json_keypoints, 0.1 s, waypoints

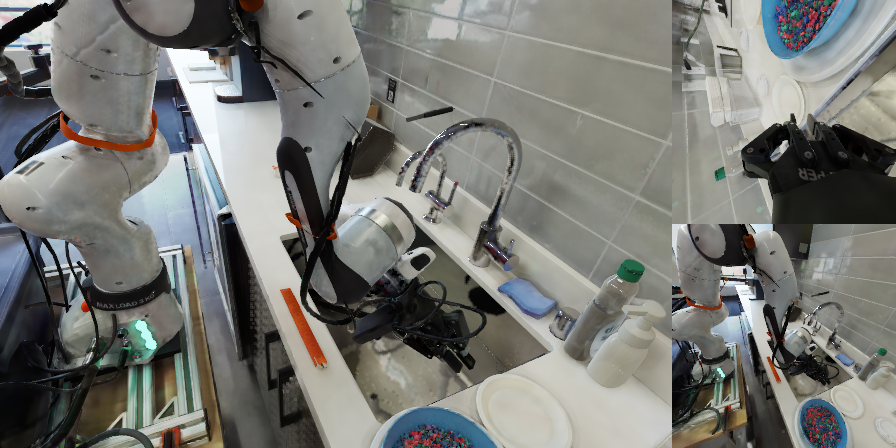R 510 -310 238, 48 -66 -57, -33 47 -82, 27. Camera 125 -607 806, 33 75 -57, 93 -37 5
{"arm": {"points": [452.7, -231.0, 307.4, 518.3, -321.4, 257.7, 502.7, -299.5, 219.3]}}

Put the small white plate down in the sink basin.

{"arm": {"points": [453.8, -231.5, 305.2, 519.4, -321.8, 255.2, 503.9, -300.0, 217.2]}}
